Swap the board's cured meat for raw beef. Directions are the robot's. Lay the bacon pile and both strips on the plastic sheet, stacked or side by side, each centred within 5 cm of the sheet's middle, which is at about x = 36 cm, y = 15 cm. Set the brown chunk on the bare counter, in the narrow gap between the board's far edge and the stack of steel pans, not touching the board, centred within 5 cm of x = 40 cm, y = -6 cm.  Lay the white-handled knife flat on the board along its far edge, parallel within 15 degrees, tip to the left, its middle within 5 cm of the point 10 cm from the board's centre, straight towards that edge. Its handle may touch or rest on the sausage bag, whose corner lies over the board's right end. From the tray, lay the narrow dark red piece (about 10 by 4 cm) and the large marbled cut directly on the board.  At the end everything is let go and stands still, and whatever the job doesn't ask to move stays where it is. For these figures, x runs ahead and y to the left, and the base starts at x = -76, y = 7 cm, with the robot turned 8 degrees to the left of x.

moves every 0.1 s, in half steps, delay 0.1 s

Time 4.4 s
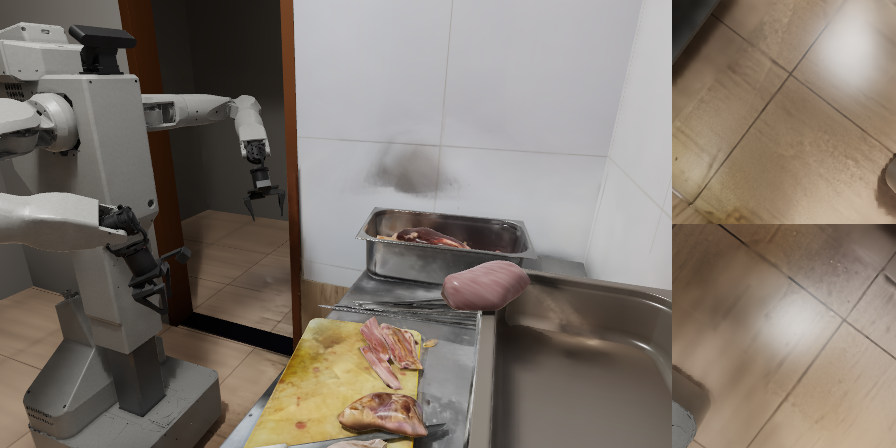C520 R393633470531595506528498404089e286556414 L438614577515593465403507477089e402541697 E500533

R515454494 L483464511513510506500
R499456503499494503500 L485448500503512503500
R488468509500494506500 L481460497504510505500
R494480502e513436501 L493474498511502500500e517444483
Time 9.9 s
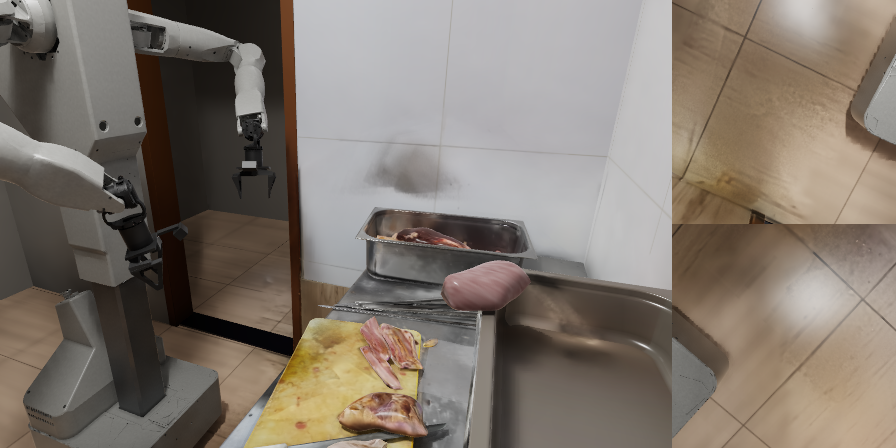C520 R392618472524597509535500406089e299510419 L430598578502596473400500494089e409495687 E502541

E519606
E501530
hold
B505499499
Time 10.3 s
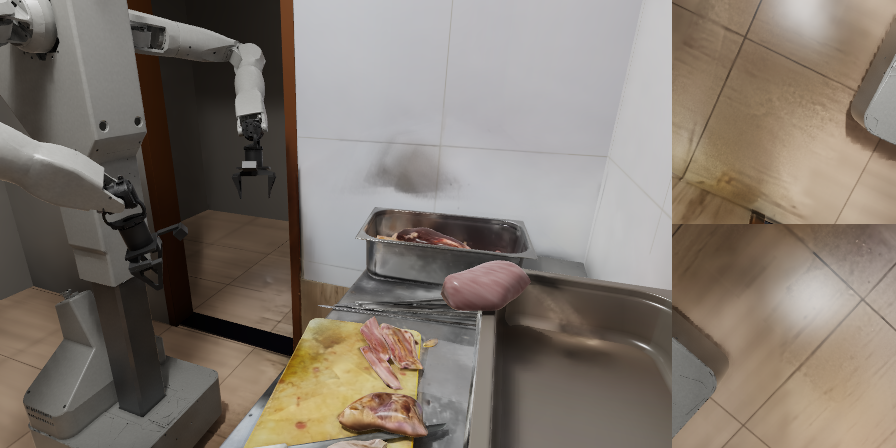C520 R392618472524597509535500406089e300510418 L430599578502596473400500494089e409495686 E507563

B509497498
B514495498
R500496500 B518494497
R502496499 B519493497
R502496499 B519493497
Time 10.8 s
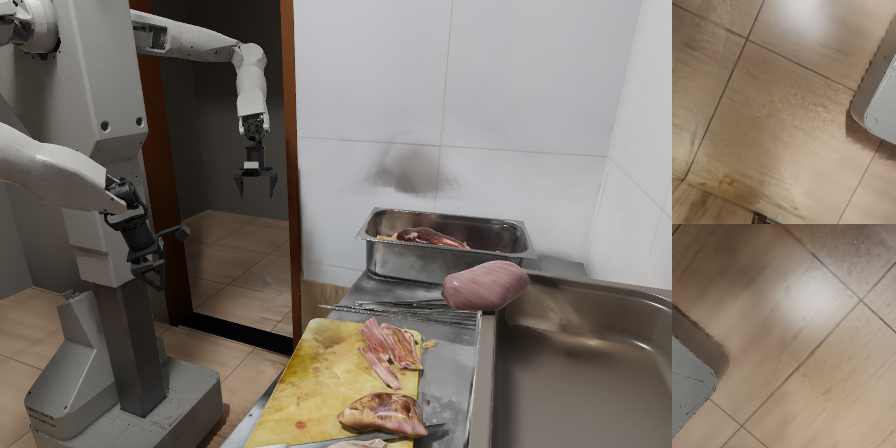C520 R394618470524597509535501406089e302510417 L433599576502596473400500494089e412495684 E507563

R502496499 B519493496
R502496499 B519492496
R500496500 B519492496
B519492497
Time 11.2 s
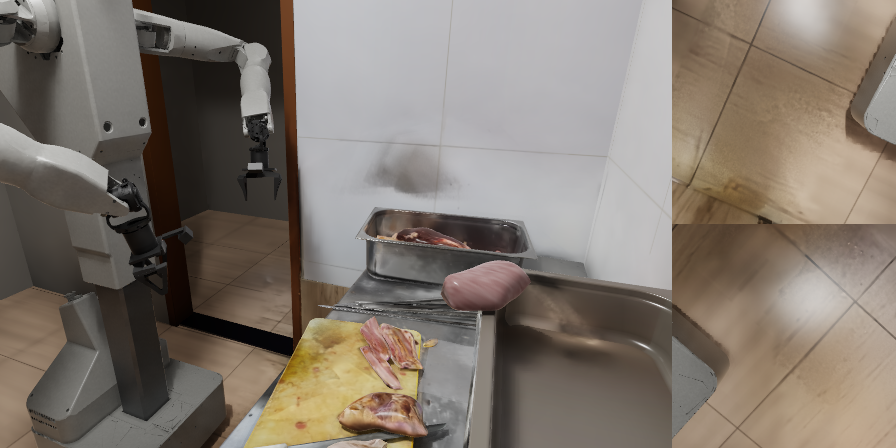C520 R397618466524597509534501406089e304510414 L437599571501596473400500495089e416495680 E507563

B519493497
B519493497
B519493496
B519493496
